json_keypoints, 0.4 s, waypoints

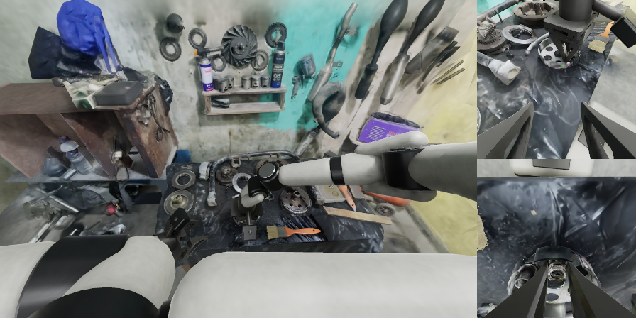R 377 40 17, 0 1 -100, -8 100 1, 23. L 308 187 74, 51 -72 -47, -81 -58 0, 56. Base. Camera 64 63 634, 71 1 -70, 1 -100 0
{"right": {"points": [376.1, 38.9, 137.1, 378.3, 18.5, 17.0, 374.8, 61.1, 17.3]}, "left": {"points": [246.8, 272.7, 130.7, 277.5, 164.7, 73.9, 338.9, 208.7, 73.8]}, "base": [0.0, 0.0, 0.000]}

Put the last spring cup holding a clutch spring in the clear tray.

{"right": {"points": [377.1, 38.2, 167.5, 375.9, 19.7, 47.4, 373.7, 57.1, 47.5]}, "left": {"points": [246.8, 272.8, 130.5, 277.6, 164.7, 73.9, 339.0, 208.7, 73.8]}, "base": [0.0, 0.0, 0.001]}
